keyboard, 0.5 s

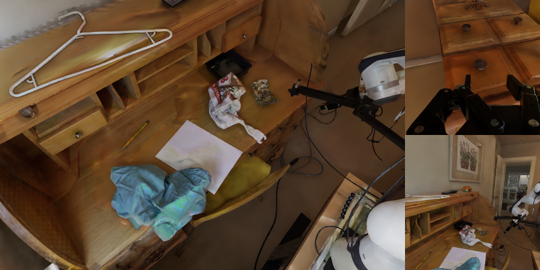R 573 909 710, -51 81 29, -74 -25 -62, 54. Camera 1054, 0 86 52, 100 0 0

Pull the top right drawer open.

> a34 f55 w21 x1
